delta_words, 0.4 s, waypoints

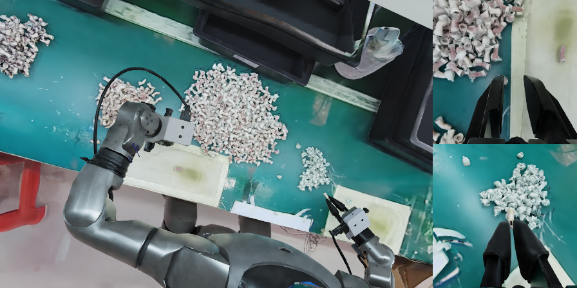R 454 682 -152, -36 65 67, 78 -17 60, 4. L 34 691 16, 47 86 -21, -26 -9 -96, 20. Camera 735, 20 98 0, 98 -20 0

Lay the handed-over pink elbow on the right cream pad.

R right 100 down 6 near 27 tipnear 6 cw 17 tipleft 4 close 3 L left 22 down 8 away 20 tipaway 7 cw 7 tipleft 4 close 1
